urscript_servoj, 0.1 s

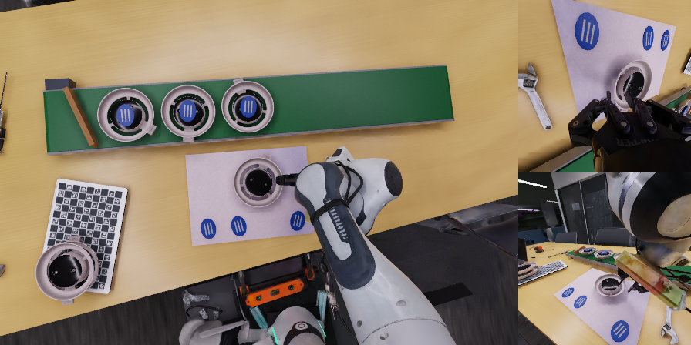R joints 0 5 -8 -140 42 136 -38, 474 14 56, 5 45 -89, 5 89 45, 40. Camera 459 171 893, 5 -10 -99, -8 -99 9
servoj([0.0021, 0.0817, -0.1429, -2.4452, 0.7342, 2.3782, -0.6709])
rq_move(139)

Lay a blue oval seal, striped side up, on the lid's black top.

servoj([0.0549, -0.1075, -0.0992, -2.5688, 0.5084, 2.4109, -0.4532])
